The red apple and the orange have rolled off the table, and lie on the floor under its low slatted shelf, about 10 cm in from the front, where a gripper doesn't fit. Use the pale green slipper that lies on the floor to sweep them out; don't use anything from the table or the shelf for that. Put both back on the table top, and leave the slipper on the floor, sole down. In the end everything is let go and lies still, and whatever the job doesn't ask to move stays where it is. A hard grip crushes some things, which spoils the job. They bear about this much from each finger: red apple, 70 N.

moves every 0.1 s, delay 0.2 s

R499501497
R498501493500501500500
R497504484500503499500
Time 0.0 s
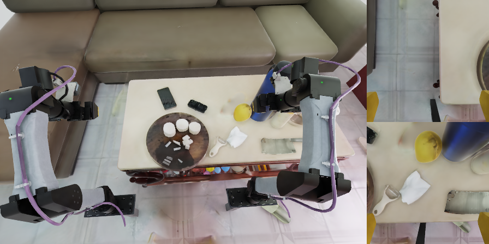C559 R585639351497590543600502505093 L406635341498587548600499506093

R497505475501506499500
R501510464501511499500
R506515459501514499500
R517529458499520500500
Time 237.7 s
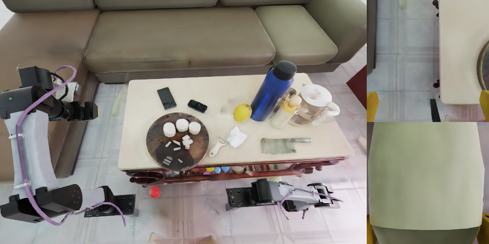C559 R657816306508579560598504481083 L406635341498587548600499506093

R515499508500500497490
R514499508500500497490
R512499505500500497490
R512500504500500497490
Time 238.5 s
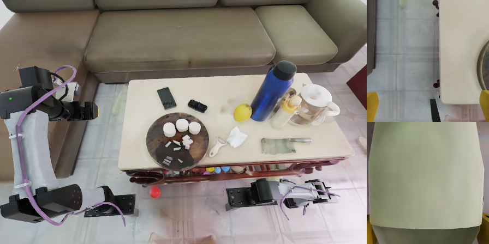C559 R660816311508579561598505480083 L406635341498587548600499506093

R510499499500500497490
R509499499500500497490
R508499499
R507500499
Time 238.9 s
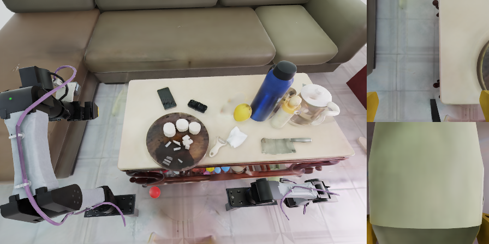C559 R660816312508579561598505481083 L406635341498587548600499506093

R505500499
R503500499
hold
hold
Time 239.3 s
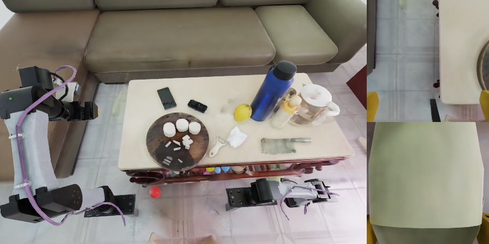C559 R662816312510579561598503481083 L406635341498587548600499506093

hold
R500500501
R501500503500501501490
R503501506
R506501509500501502490
R511501514501502503490
R513500518501502503490
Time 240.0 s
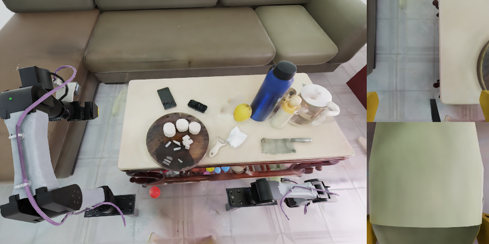C559 R662816312510578561598503480083 L406635341498587548600499506093

R515499519501504504490
R515499519500506505490
R516500512499509505490
R517500504498512504490
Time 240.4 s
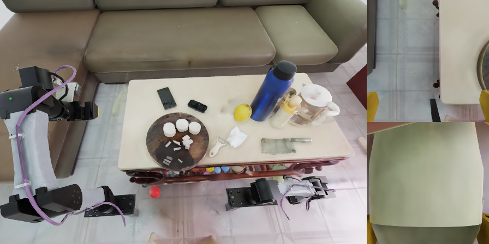C559 R669816318513577562598500479083 L406635341498587548600499506093

R516498496498513502490
R517496492499514499490
R516494491499515497490
R513493490500515497490
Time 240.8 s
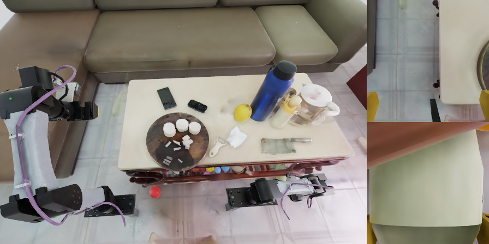C559 R673816320516578560595503470083 L406635341498587548600499506093

R509494490501515497490
R508494489500515496490
R506494488499515495490
R507492488498514494490
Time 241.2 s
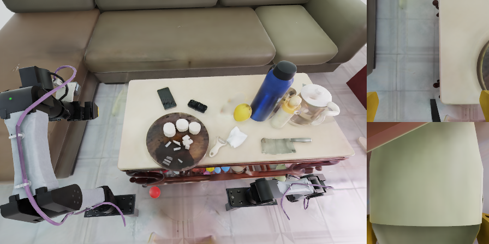C559 R670816319520578559592506461083 L406635341498587548600499506093

R507491488497514494490
R507489489497513493490
R506489490497513493490
R505489491497513494490
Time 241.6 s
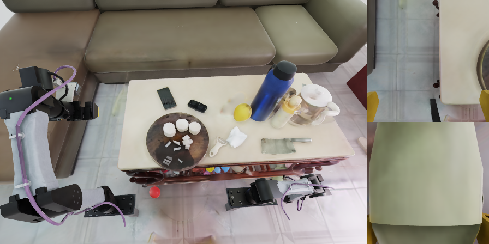C559 R665817316525579557588507453083 L406635341498587548600499506093

R501491493498512496490
R498492495499510497490
R501493497499508496490
R500495499500505497490
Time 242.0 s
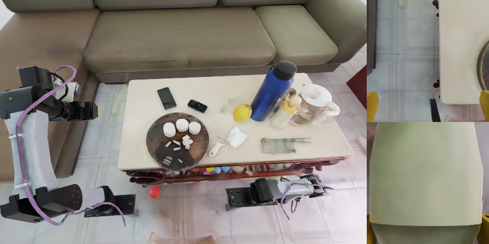C559 R660817314530579553583506445083 L406635341498587548600499506093

R499497501500504497490
R497498501500503498490
R496498502
R496498502500501498490
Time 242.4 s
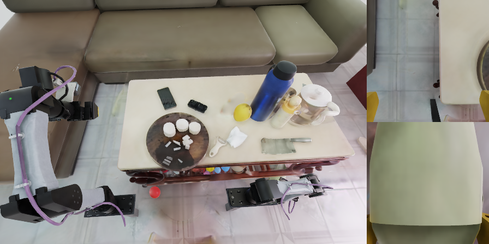C559 R657817313532579552580507441082 L406635341498587548600499506093

R495499502
R493500502501500499490
R494499502
R494499503
